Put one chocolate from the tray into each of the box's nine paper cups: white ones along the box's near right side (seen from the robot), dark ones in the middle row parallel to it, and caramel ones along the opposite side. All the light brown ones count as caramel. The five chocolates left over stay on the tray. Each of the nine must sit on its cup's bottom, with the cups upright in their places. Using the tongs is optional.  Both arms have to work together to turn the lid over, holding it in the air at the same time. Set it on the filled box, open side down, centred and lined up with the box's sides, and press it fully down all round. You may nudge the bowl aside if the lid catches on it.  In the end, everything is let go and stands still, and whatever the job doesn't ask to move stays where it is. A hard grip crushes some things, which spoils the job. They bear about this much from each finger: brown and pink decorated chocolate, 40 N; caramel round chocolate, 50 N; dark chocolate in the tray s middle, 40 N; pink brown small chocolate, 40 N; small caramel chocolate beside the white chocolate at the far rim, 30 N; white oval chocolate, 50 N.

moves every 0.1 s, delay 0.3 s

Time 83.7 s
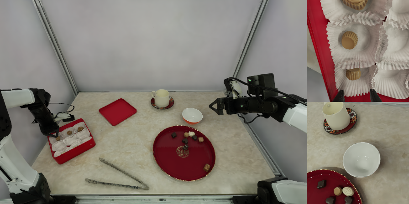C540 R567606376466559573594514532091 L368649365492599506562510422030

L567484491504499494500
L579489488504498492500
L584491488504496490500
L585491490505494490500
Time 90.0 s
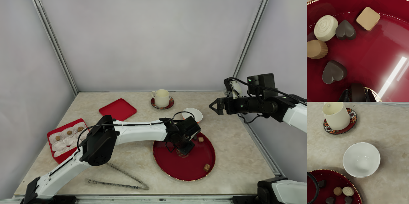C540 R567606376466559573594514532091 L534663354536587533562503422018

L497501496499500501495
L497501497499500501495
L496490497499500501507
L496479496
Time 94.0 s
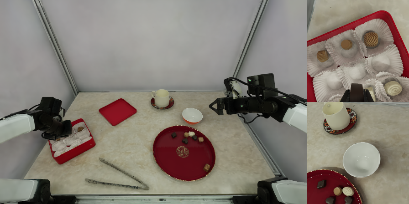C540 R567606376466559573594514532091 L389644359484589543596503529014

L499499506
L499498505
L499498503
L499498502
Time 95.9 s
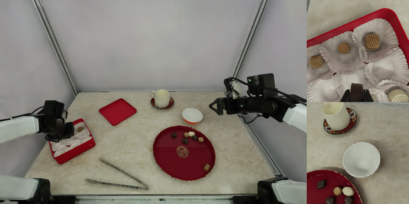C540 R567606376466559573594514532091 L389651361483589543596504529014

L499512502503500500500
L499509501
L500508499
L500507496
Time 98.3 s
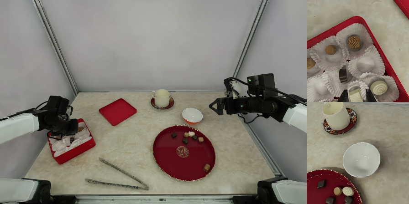C540 R567606376466559573594514532091 L399643361488587547598504517020

L577493499502521500500
L577492501503521499500
L579489504504521498500
L581487505505521497500
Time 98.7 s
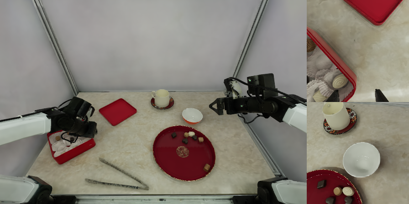C540 R567606376466559573594514532091 L422642359501588548600504491042

L583486505505522497500
L583487503505523497500
L584487502504524497500
L584488500504526497500
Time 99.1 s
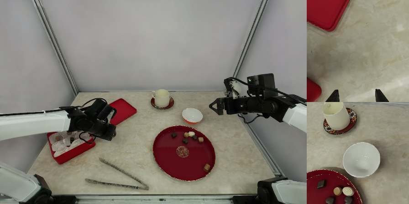C540 R567606376466559573594514532091 L445643359512588547595504468042

L585489498503528496500
L586491495503529496500
L586491493502529497500
L590498493502530497500
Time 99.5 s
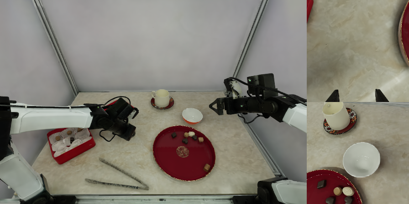C540 R567606376466559573594514532091 L468642360523586545585505448042

L592504493502530497500
L588515493501528498500
L585522493501527498500
L574522494500523498500
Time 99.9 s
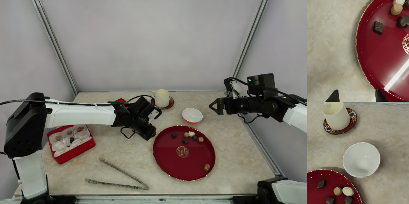C540 R567606376466559573594514532091 L493642361535585539570504429042

L566519494500521498500
L549511493500516499500
L537506492500513499500
L521501489499510500500
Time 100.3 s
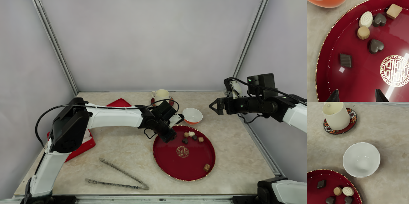C540 R567606376466559573594514532091 L517652363544584532553504416042

L512498489499508500500
L507497489498506501500
L507496490498505500500
L507496490499505500500
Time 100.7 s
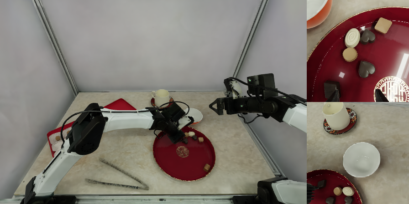C540 R567606376466559573594514532091 L527655365548583529546504411042

L507497490499505500500
L506498491499504500500
L504499493499503500500
L502500496
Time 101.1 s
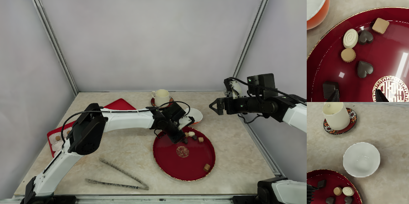C540 R567606376466559573594514532091 L528655364548583528545504411042

hold
hold
hold
hold
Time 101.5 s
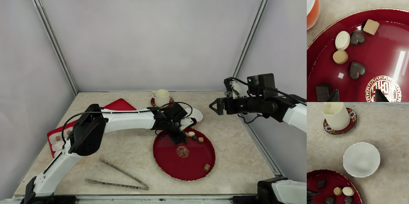C540 R567606376466559573594514532091 L529654362549583525541503409042

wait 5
L503505503
L506510504
L509516505
L511521506
L511519506
L512514505
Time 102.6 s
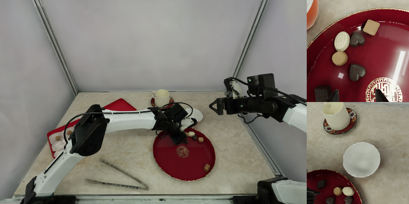C540 R567606376466559573594514532091 L530656362549584525541503409042

L510508504
L509503504
L507501503
L506500502
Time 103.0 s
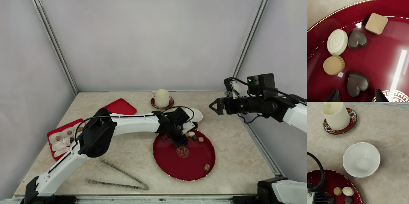C540 R567606376466559573594514532091 L532663364547585524541503409042

L505500501
L504499501
L504499501
L504499501
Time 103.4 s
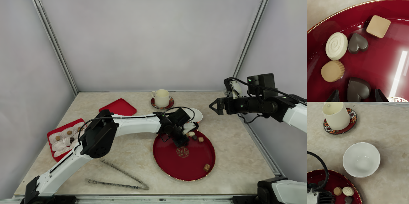C540 R567606376466559573594514532091 L534664364548584524541503409042

L504499501501498499495
L503499501501499499495
L503499500501499499494
L502499499500499499494
L502499499500499500494
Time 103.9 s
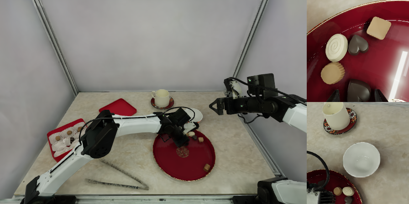C540 R567606376466559573594514532091 L534664365548584525541503409040

L500500499500499500494
L500500500500499500494
L499501500500499500494
L498501501500500500494
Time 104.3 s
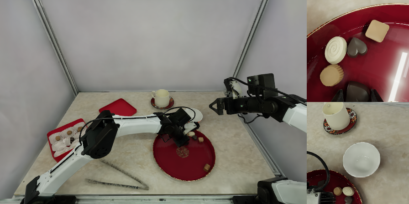C540 R567606376466559573594514532091 L535664364549583525541503409031

L499501500500500500495
L498501500500500501495
L497490500500500501507
L497479499
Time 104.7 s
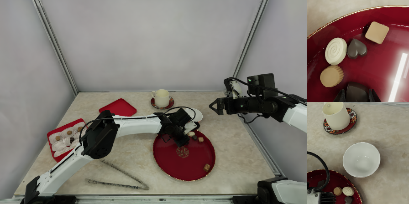C540 R567606376466559573594514532091 L535664364549583526542503409028

L493461499
L490443498
L484429498500499499500
L477418498
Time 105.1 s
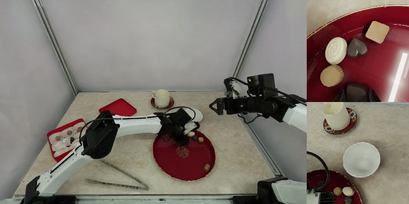C540 R567606376466559573594514532091 L535664364548584525542503409028

L468417501501495497500
L460428503501493497500
L441452505500488500500
L426473509499484501500
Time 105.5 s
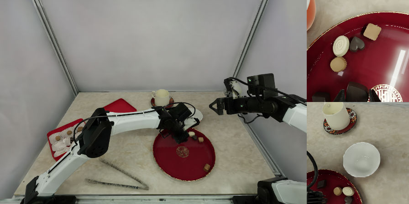C540 R567606376466559573594514532091 L532652363547585525542503409028

L415484513500480501500
L414482517502478498500
L417476519504478495500
L419475519505478493500
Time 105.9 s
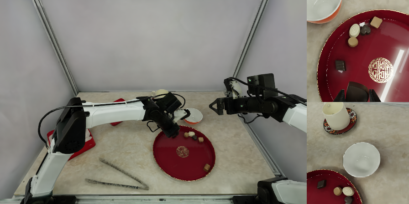C540 R567606376466559573594514532091 L515641361543586528550503414028

L418477519505478494500
L417482517505478495500
L416485516504478496500
L415488514504478497500
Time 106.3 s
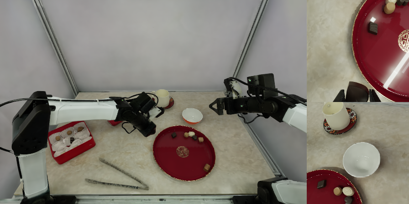C540 R567606376466559573594514532091 L488640363535587536567503426028

L414490513504478497500
L414491511503479498500
L414493510503479499500
L414494509502480499500
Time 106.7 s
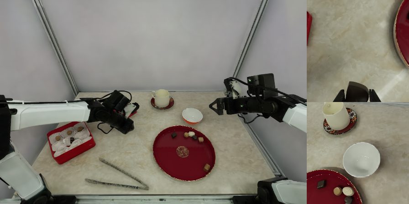C540 R567606376466559573594514532091 L462638366528585545582503443028

L413497506501481500500
L414499503500483500500
L422504500500486501500
L431510498499489501500
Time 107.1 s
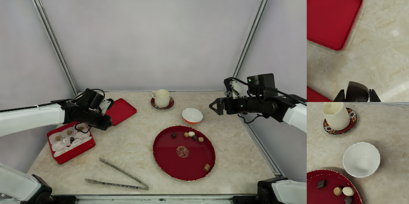C540 R567606376466559573594514532091 L435636369517583553594503465028

L446518495498493501500
L457521497499495500500
L472518499
L481514501502500499500
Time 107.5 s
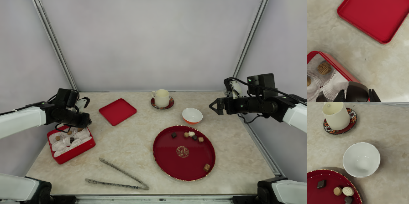C540 R567606376466559573594514532091 L409638371504583555599504487028

L492508502
L497506501
L500504500
L500504499
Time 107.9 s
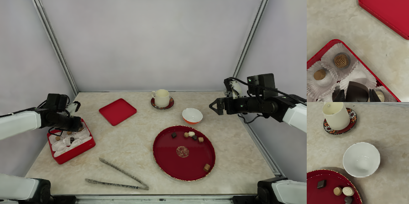C540 R567606376466559573594514532091 L399643370500584555600504494028

L500505498
L499505497
L499505497
L499503497
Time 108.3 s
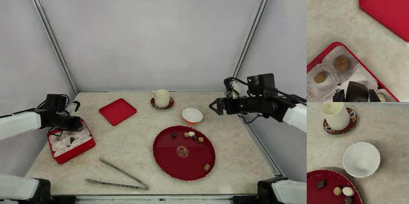C540 R567606376466559573594514532091 L399643371501582557600503493028

L500502499
hold
hold
hold
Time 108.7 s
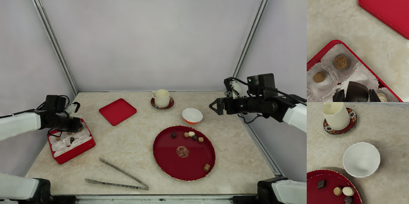C540 R567606376466559573594514532091 L399644370502583556600503491028

L501507500
L502514500
L502523500
L502527501
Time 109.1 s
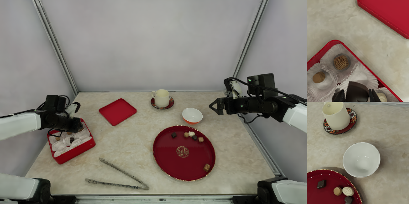C540 R567606376466559573594514532091 L399644370503583556600503491028

L502524504
L502520506
L502513508504500500500
L501508508504500500500
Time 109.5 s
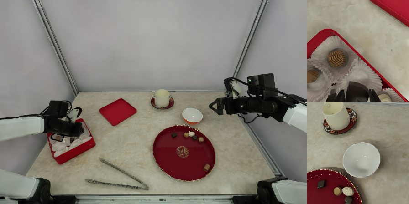C540 R567606376466559573594514532091 L399652368503585553600503491028

L501503507504500500500
L501501506503500500500
L502500505
L502500503
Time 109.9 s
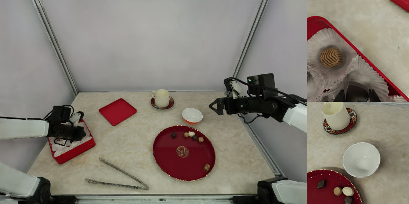C540 R567606376466559573594514532091 L399658369503585553600503491028

L502499502501500500514
L502499501501500500505
L502499501
L502499500500500500495
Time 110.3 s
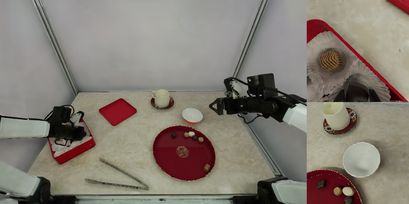C540 R567606376466559573594514532091 L399659370503584555600503491029

hold
hold
hold
L501488500
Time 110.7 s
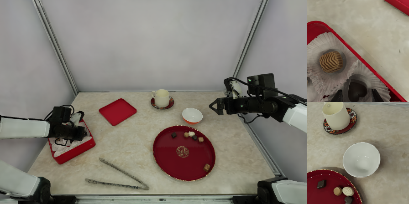C540 R567606376466559573594514532091 L399659370503583555600503491033

L501476500
L501459501
L501443504
L504442503
L508451497499501501500
L520471491495504501500
L530482490494506501500
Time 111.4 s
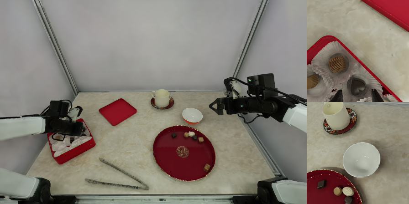C540 R567606376466559573594514532091 L399648372503582557600503491033

L546489491495508501500
L556491493496510500500
L567493495497511500500
L571495497497512501500
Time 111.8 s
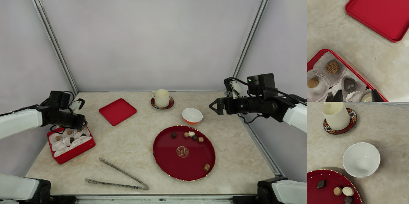C540 R567606376466559573594514532091 L407639371507583556599503483033

L573496498498512501500
L573494499498512501500
L572493500499511501500
L572492500499512501500
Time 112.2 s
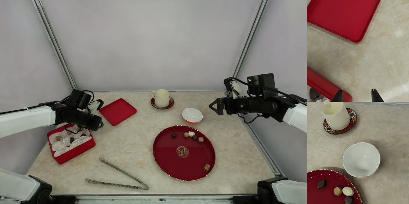C540 R567606376466559573594514532091 L429638369517584551594503465033

L572493498499512502500
L572494497499513502500
L571495496499513503500
L570495495499514503500
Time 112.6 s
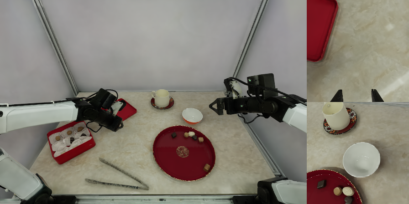C540 R567606376466559573594514532091 L454638368525585546586502449033

L571501495498515503500
L572506495498516503500
L571519497498515504500
L569529499498515504500
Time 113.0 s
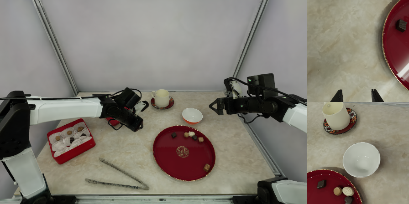C540 R567606376466559573594514532091 L479638368532586540576502435033

L562534501498513504500
L555534503499512503500
L540525504499509502500
L529516503500507501500
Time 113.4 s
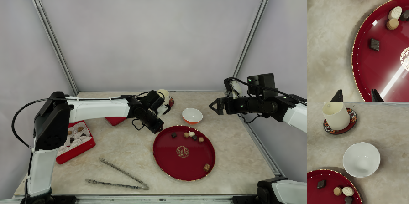C540 R567606376466559573594514532091 L502644369536587535566503425033

L516504501500505501500
L508497499500503501500
L504495498
L502496497
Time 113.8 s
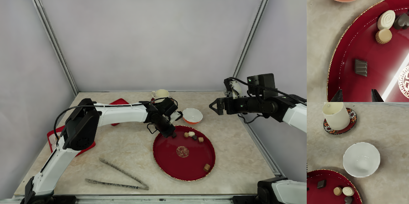C540 R567606376466559573594514532091 L515655371536588531560504420033

L502497497
L502497497
L502498497
L501500498
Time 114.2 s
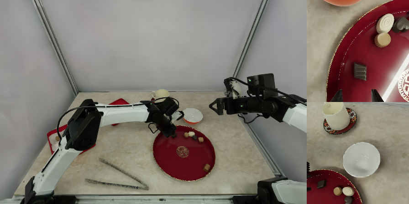C540 R567606376466559573594514532091 L516654371537588531560504420033

L500502498
hold
hold
hold
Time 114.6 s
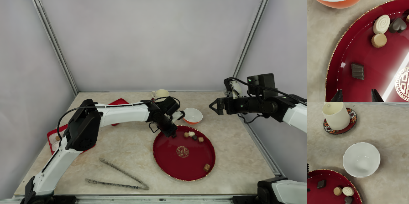C540 R567606376466559573594514532091 L517653371537588531558504419033

L501498501
L500498501
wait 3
L503505502
L505510504
L508517506
L510522507
L511520507
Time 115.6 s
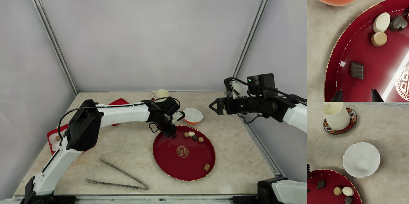C540 R567606376466559573594514532091 L517654371536588530558504419033

L511516508
L511509508502500497500
L511504508502500496500
L509501507502500497500
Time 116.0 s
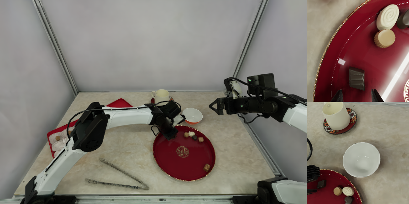C540 R567606376466559573594514532091 L518661371534590529558504419033

L508500506502500497500
L506500505
L504500504
L504501504
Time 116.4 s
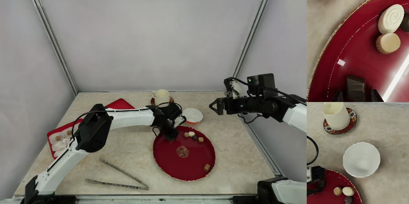C540 R567606376466559573594514532091 L520664372535589529558504419033

L504501504
L503501504501500498495
L503501503501500499495
L502500503501500499494
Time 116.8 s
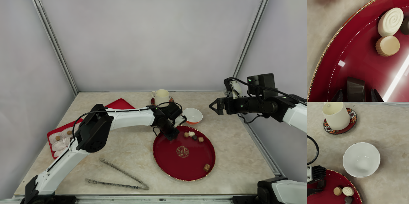C540 R567606376466559573594514532091 L520664373535589529558504419033

L501500502500499499494
L500499502500499499494
L500499501500499500494
L499499501500499500494
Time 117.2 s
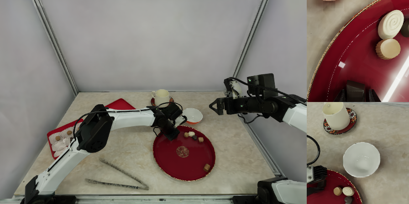C540 R567606376466559573594514532091 L521664373536588530558504418026

L499499501500499500495
L499499501500499500495
L498488500500499500507
L498477500
